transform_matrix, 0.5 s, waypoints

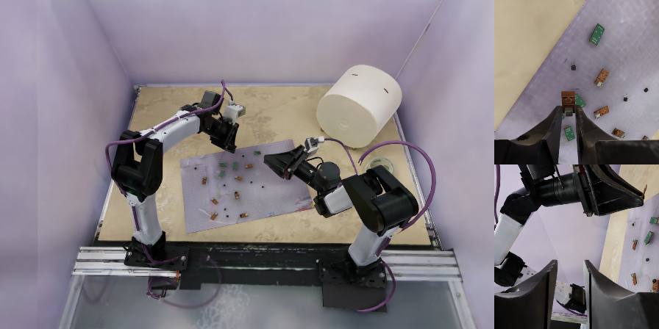R 296 -33 173, 57 82 9, 14 1 -99, 28. L 390 104 73, 25 -49 -84, -56 -78 29, 13. Camera -139 -23 915, 48 7 -87, 8 -100 -3
right matrix: 0.810 0.141 0.569 0.296 -0.575 0.007 0.818 -0.033 0.112 -0.990 0.086 0.173; gripper: 0.028
left matrix: 0.793 -0.557 0.246 0.390 -0.396 -0.779 -0.486 0.104 0.462 0.289 -0.838 0.073; gripper: 0.013

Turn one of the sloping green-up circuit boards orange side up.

right matrix: 0.810 0.141 0.569 0.296 -0.575 0.006 0.818 -0.033 0.112 -0.990 0.086 0.173
left matrix: 0.728 -0.633 0.264 0.395 -0.582 -0.774 -0.251 0.114 0.364 0.029 -0.931 0.035; gripper: 0.000
